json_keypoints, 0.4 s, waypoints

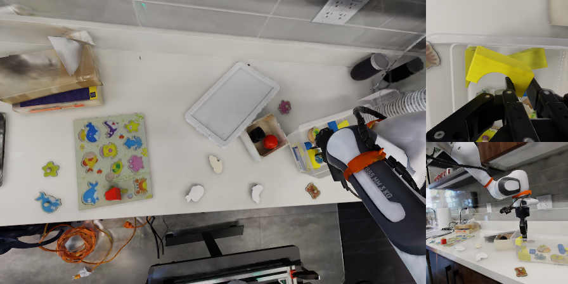R 517 -275 91, -2 0 -100, 95 31 -2, 19. Camera 454 200 700, 16 -17 -97, -4 -99 17
{"arm": {"points": [519.6, -275.4, 211.3, 498.5, -280.9, 91.6, 535.8, -269.0, 90.9]}}

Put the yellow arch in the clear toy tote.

{"arm": {"points": [513.4, -271.3, 192.1, 503.4, -274.4, 72.1, 523.1, -268.8, 72.1]}}
